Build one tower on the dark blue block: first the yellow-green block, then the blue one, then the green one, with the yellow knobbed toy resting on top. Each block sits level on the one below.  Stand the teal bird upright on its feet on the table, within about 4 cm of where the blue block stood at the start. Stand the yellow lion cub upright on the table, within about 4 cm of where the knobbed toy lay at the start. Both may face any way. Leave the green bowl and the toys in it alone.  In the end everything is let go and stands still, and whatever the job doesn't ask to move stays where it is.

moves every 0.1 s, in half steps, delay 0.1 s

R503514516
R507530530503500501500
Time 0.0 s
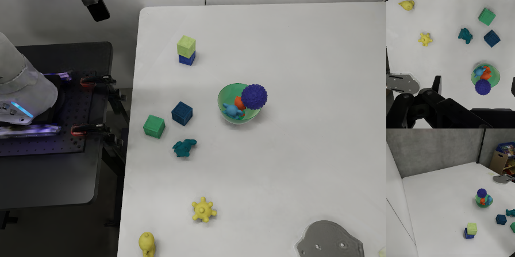C563 R465565334519598491487512598088e333505356

R512548550502496504500
R517560565503494503500
R523580588502488504500
R526596605502484504500
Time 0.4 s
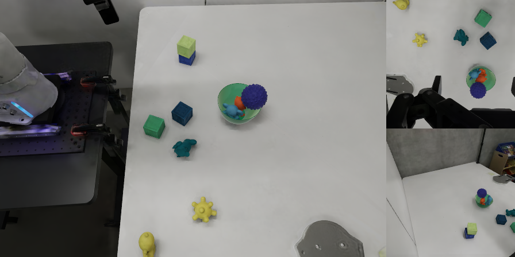C563 R467572341517598492483511598088e336504356

R527612622502474504500
R529624630501466506500
R533622634501462506500
R541616637501462506500
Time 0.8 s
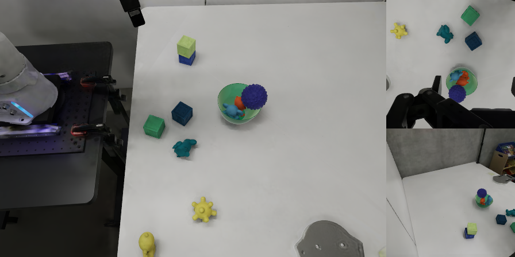C563 R471589360516598493467512594088e344501354

R548612638503460507500
R553610639503458507500
R550618638502456510500
R548622638501456513500
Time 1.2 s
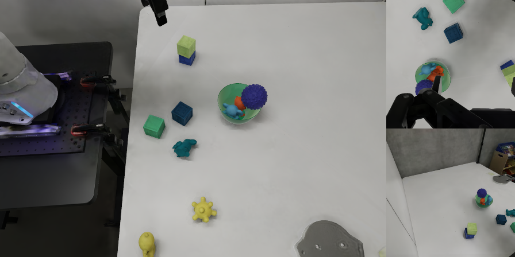C563 R477606380515599497449510585088e361496355

R548626638501454513500
R553628639500452513500
R553632639500454513500
R553636639500454513500
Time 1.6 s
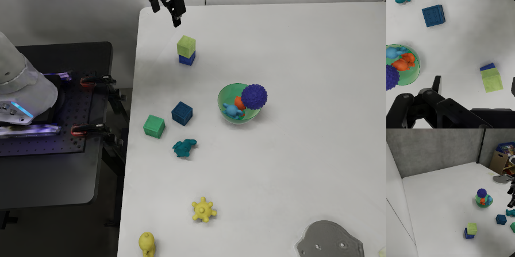C563 R481624400510599499430508571088e384495363

R554638640501458511500
R553642639501460511500
R552640628500466509500
R553636619499470507500
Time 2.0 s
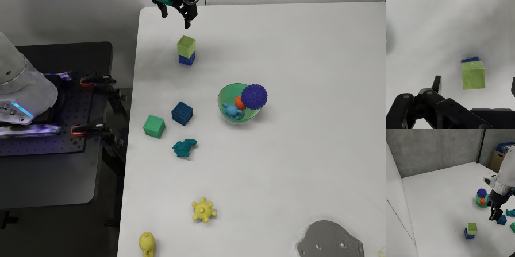C563 R486644420504600501417503556088e406502373

R551620591498478505500
R549606568499484503500
R535580539499490503500
R521558517497494503500
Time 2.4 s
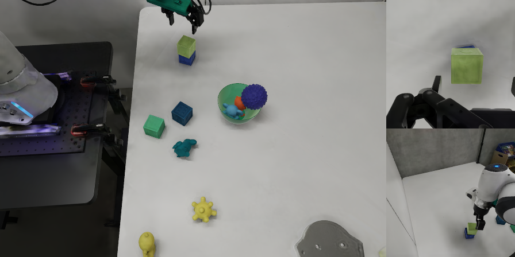C563 R490661432501600501413500549088e421513382

R513532505
R512512501
R512500501
R512496501
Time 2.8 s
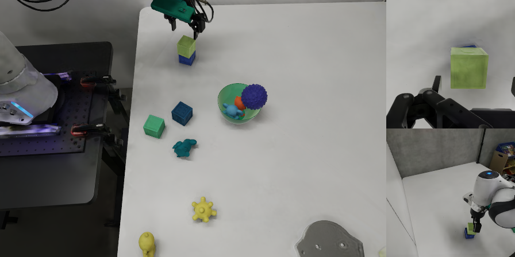C563 R490666432499600500413499549088e426517384

R509496500
R506498499
R503500497
hold
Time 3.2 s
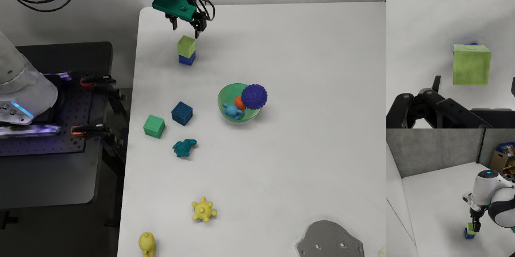C563 R491665433500600500412500548088e426517384

hold
hold
hold
hold
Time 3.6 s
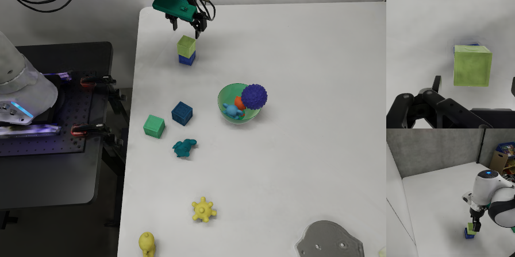C563 R491665432500600500412500548088e426517384

hold
R509512500502502499500
R516524501501504497500
R514556502
R511584506
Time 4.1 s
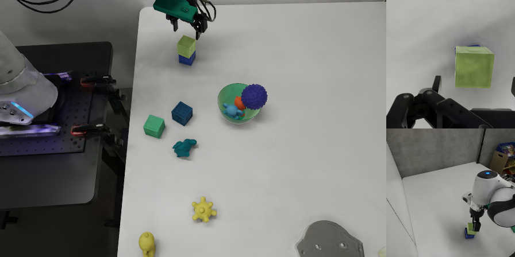C563 R492667432500600499412500548088e427519385

R499586507
R490578507503502501500
R493548508
R500522509
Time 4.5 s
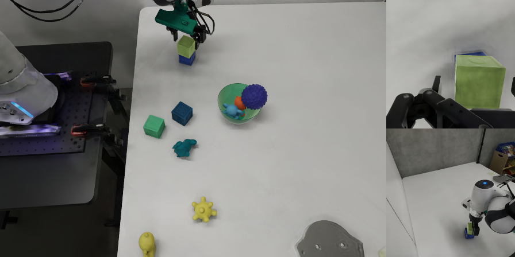C563 R490679431498600498412499547088e431525388

R507502510503504497500
R507496510505504496500
R503496507503504497460
R501498506503504497460
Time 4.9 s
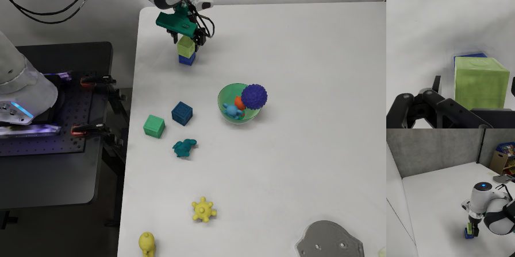C563 R491680432498600499412499547084e433526388

R500498504503504497460
R497498503502504499460
R496500502502504499460
R494500501500502500460
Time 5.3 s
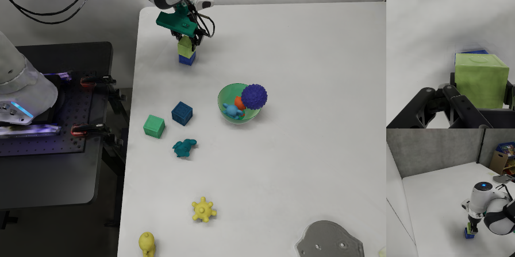C563 R492680432500600499412500548048e433526388

R493500499500502500460
R495500498500500500460
R495500498500500500460
R495500498
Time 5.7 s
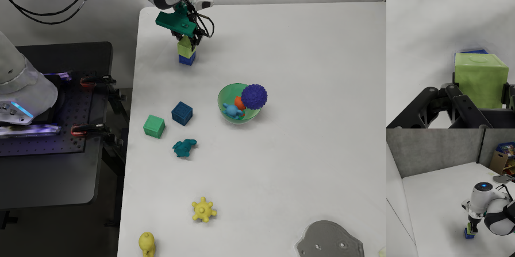C563 R492680432500600500413500549048e433526388

R497500497
R497498497
R497498497
R497500497
R497500497
R497500497
R488490497499498503490
R480480496500498504490
R480460490
R484440483
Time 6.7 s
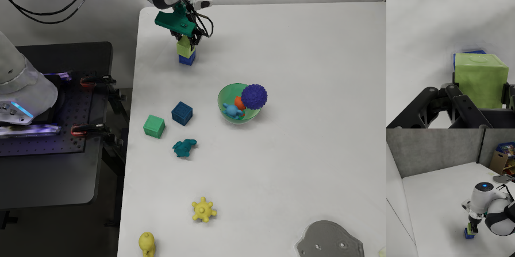C563 R490679432500600499412500548048e431524387

R502430446501500502490
R515426409501504497490
R514436364502506499490
R505450335502506499490
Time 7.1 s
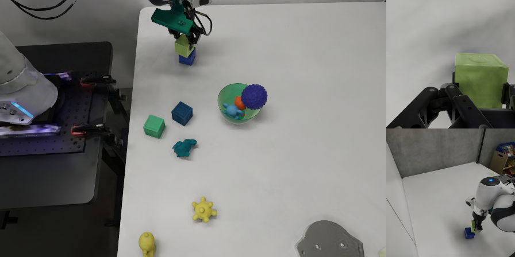C563 R490672422500600499414500551048e428519381

R498464318502506499490
R492472316503506497490
R489484318
R489490322503504497490
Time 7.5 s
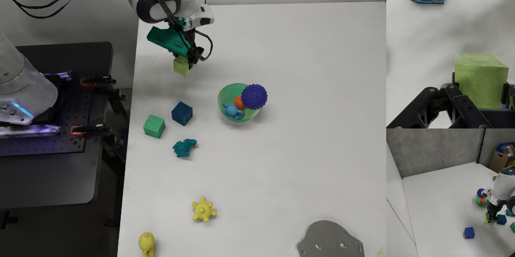C563 R489670394500600499417500555048e426513370

R487504334502500499490
R489514347
R514520381502496495490
R536524411501496493490
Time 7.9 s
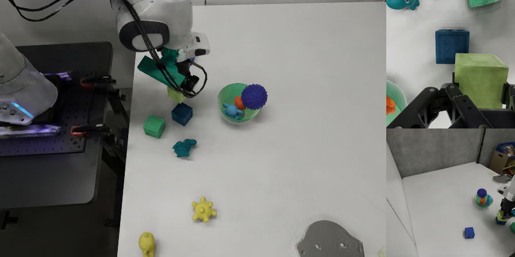C563 R485672369499600499418500557048e426512361

R541530455501498493490
R537538485502500495490
R527536501501498497490
R520532504500496500490
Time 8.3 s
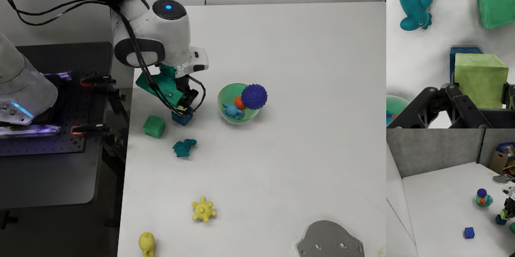C563 R485676364501600500419501558048e428514357

R522522501
R529512500
R533506496
R535502495
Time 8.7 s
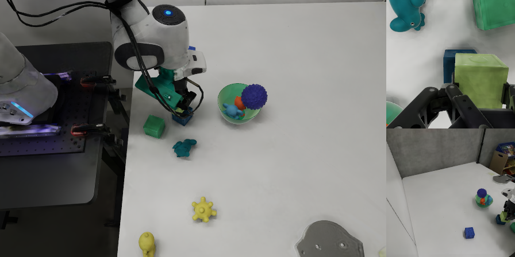C563 R484678365499600500418499558048e430516358

R533502496
R533502496
R528504494
R518506496
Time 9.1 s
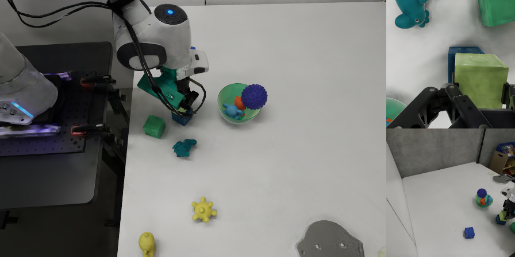C563 R487678365501600500418501558048e431516358

R507506497
hold
hold
hold
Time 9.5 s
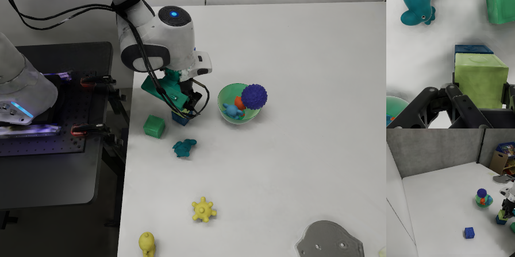C563 R488679365501600499418501557048e432517358

R497496499
R497496499
R497496499
R498496501
R498496501
R498496501
R498496501
R498496501500500500540
R498496501500500500540
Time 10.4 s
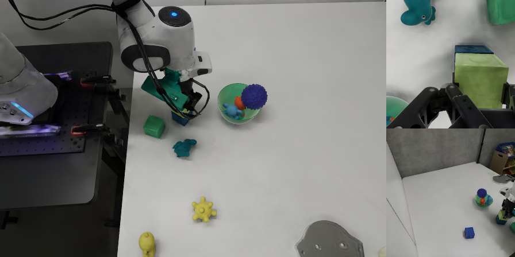C563 R488679365501600499418501557048e432517358

R490494502501500502540
R484494503502500504531
R482486504502500504522
R482478504502502504512
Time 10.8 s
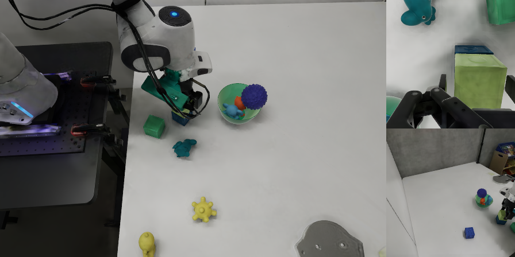C563 R488679365500600499418501557085e431517358

R485458516
R486440526503504503500
R502432561502500499500
R516430587503496497500
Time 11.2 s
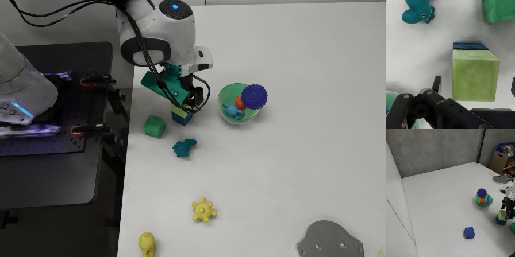C563 R489673367500600499417500556088e428514360

R508454626502492499500
R495482656501490502500
R494502677500488504500
R500512685500488504500
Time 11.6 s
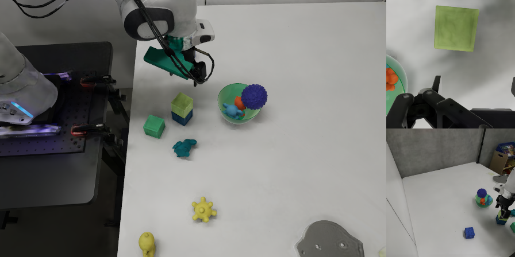C563 R489667388501600500413501549088e424511366

R508520684499486503500
R515530680499486503500
R518542668499488503500
R522552657499490503500
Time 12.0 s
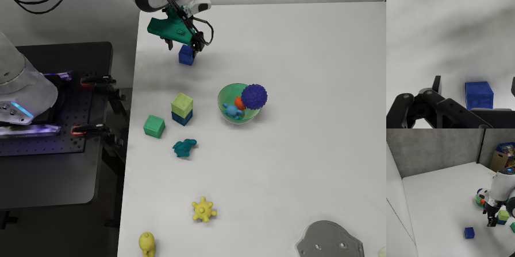C563 R488666416500600500408500540088e425514377

R529560625498494501500
R536566598499498498500
R526564561498500501500
R514560531
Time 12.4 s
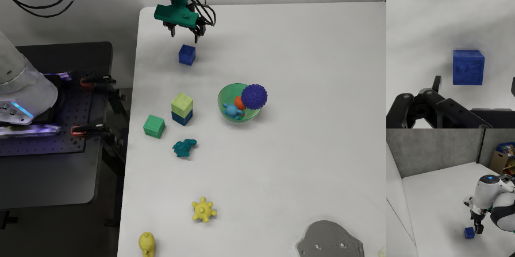C563 R490672433501600501406500535088e429520384

R509546511
R508532503
R510522502
R508518503
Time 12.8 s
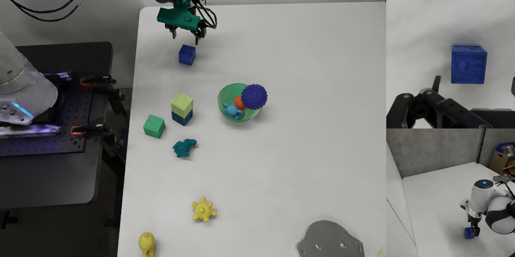C563 R491676435500600500406500535088e432524386

R505516502
R503512501
R503508501
hold
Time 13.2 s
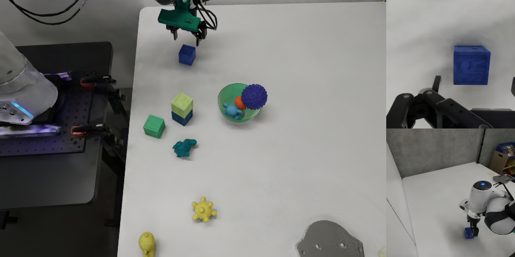C563 R492678435500600499407500536088e433525387

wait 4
R497498499
R497498499
R497498499
R497498499
R497498499
R506512499
R513524499501500497500
R513560499
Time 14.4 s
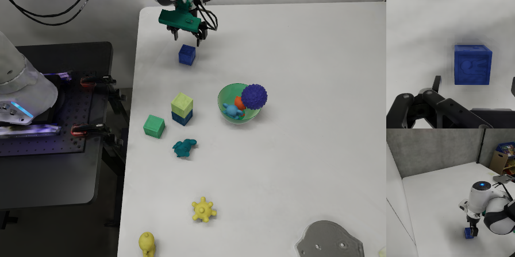C563 R492678435500600499407500536088e434527387

R512592501
R503596505502498499500
R493588508503498501500
R498558510
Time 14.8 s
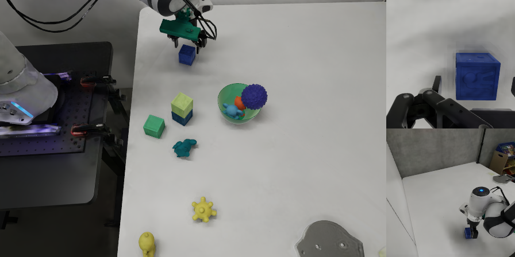C563 R491689433499600499407500536088e437532389

R504532509
R511512510
R512504508
R510504507501500497460
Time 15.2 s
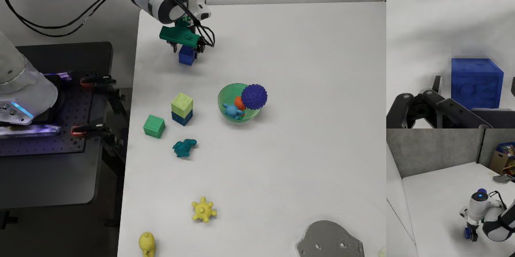C563 R491693434499600499407499535088e439536390

R507506506501500497460
R506506504501500497460
R504506505502500499460
R503506501500500500460
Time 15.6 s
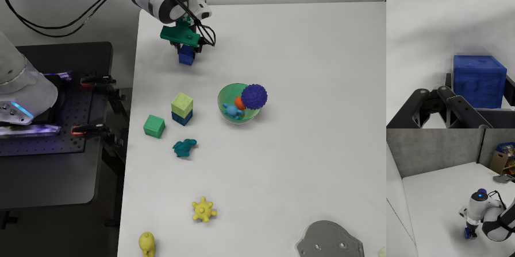C563 R491693434500600500406500535054e439536391

R501504502500500500460
R500504500500500500460
R500504500500500500460
R500504500500500500460
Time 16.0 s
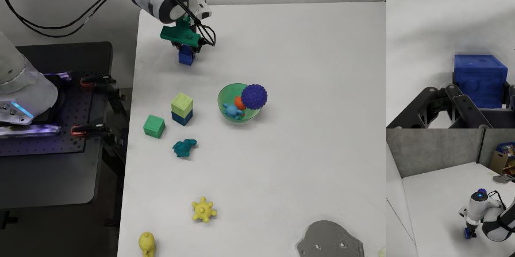C563 R491693434500600500406500535049e439536391

R500504500
R500504500
R500504500
R500504500
R500504500
R500504500
R493494499499500503490
R486484498500498504490
R485460491
R484436485
R482410451500502504490
R475388417498504505490
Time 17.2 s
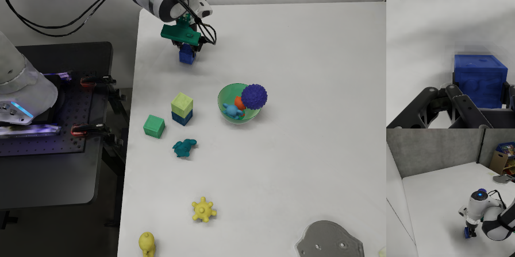C563 R493689434501600500407501536049e437533388

R467376372499508507490
R461372344499510507490
R454374328501512506490
R447378322502514508490
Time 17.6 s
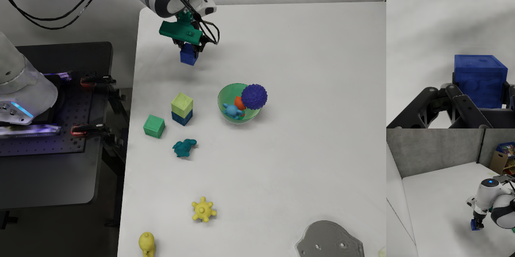C563 R494675416501600499409501542049e432521378

R444386317502518508490
R444392312501518506490
R452402320502516504490
R456412329503514501490
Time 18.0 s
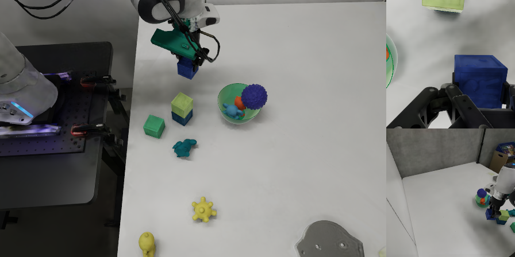C563 R493662387500600498415501552049e422510365

R454448352503508501490
R451482371502502504490
R469512418502502504490
R491530456502504499490
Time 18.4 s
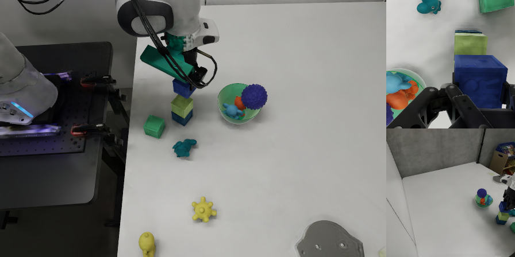C563 R490658365500600497418501557049e417505358

R499534487
R496538502
R487532506503496501490
R481524507502496504490
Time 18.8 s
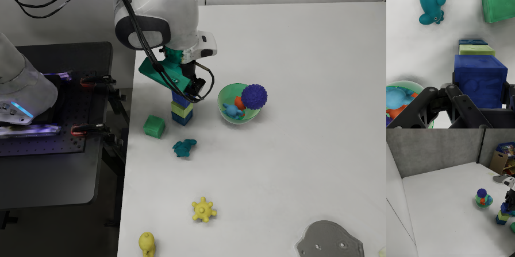C563 R490663364501600499419501558049e419507357

R484512503
R490502502
R494496501
R496494500
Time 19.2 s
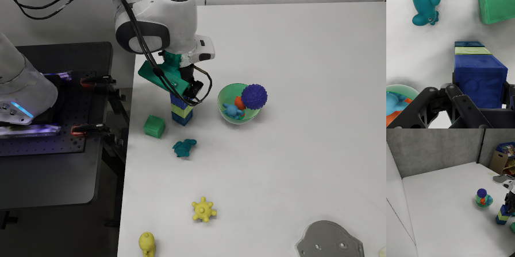C563 R489665364499600499418500558049e421508357

R496494500
R496494500
R496494500
R496496500
R496496500
R496496500
R496496500
R496496500
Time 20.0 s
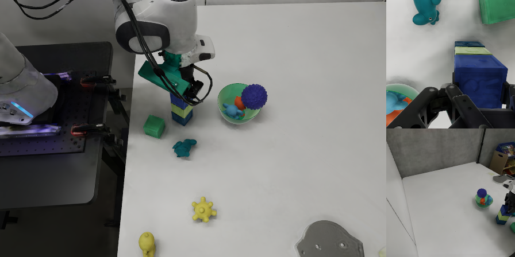C563 R489665364499600499418500557049e421508357

R496496500
R494496501
R494496501
R496498500
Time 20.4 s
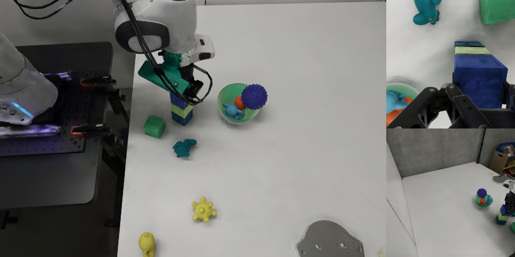C563 R488665364499600499417500556049e421508357

hold
hold
hold
hold
R500500500503500501540
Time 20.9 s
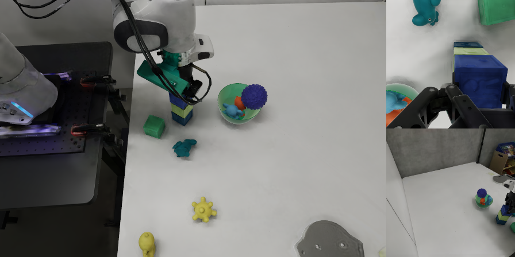C563 R488664364499600499417500556049e420508357

R500500500503500501540
R495500503501498502540
R488500503502498504531
R485492505500498504521
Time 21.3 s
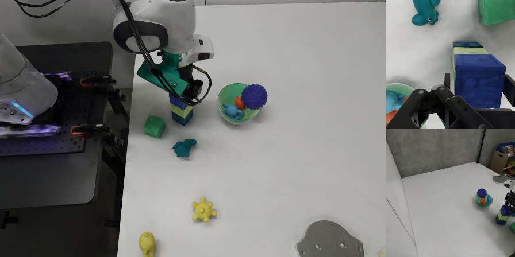C563 R488664364499600500417500556076e420507357

R484482503500498504512
R481456498
R477432493
R451428470499494498500
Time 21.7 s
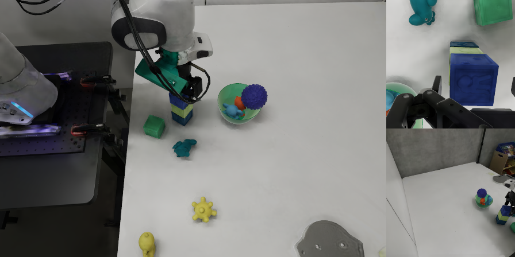C563 R486661365498600500417498556088e416505356

R426432448500490496500
R390474438499482498500
R369514435498476501500
R404562454498476496500
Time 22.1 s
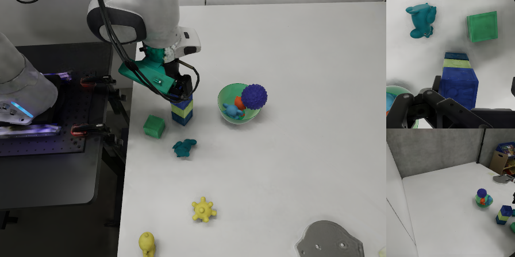C563 R474655357498600500413499549088e407501355

R446594468499478494500
R480610481499480494500
R497622488501482497500
R497606497501484502500
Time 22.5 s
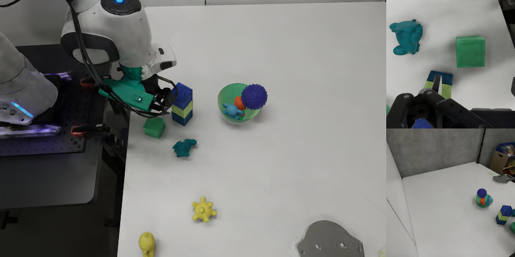C563 R465667352502600500409502541088e412503353

R495588503500488504500
R505558502497490503500
R514534498496492502500
R520520495497494499500
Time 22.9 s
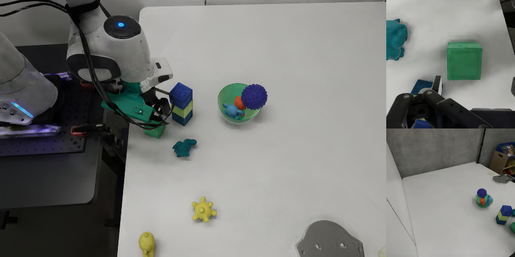C563 R462676353499600501407499538088e422509352

R520512495
R517512494
R515512493
R513512494
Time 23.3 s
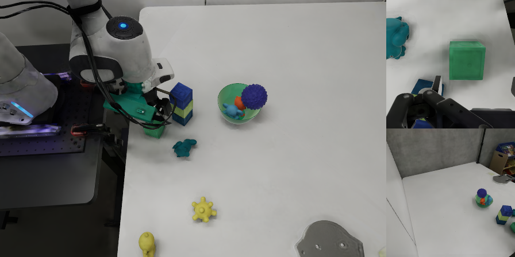C563 R463676353500600500407500536088e423510352

R508512498
R505508502
R502504504
hold
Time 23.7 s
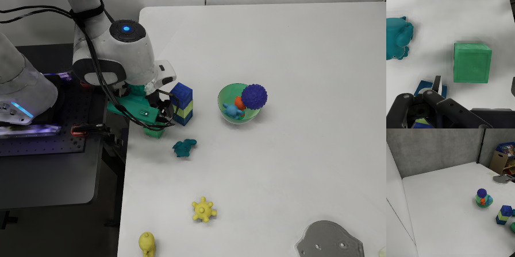C563 R464678353500600500406500534088e425511352

hold
R498496501
R498496501
R498496501
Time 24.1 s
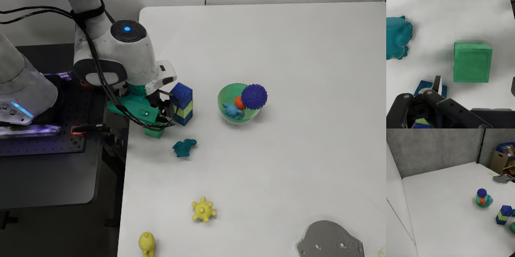C563 R464678353500600500406500535088e425512352

R498496501
R498496501
R498496501
R498496501
R507510497499504498500
R516524492498506496500
R516558491499506498500
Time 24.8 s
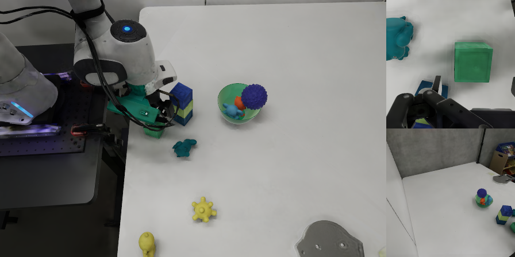C563 R465678352501600500407501537088e427513353

R510592493
R497600499499500503500
R487596506501496506500
R490570507500496504500
